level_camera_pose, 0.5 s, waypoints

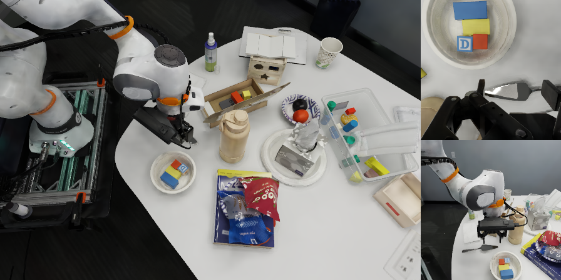R -123 785 434, -10 99 -5, -78 -5 62, 76. Camera 918, 0 88 47, 100 0 0
R469696358490599495422495562076

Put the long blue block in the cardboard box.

R467699331492600496412495548076
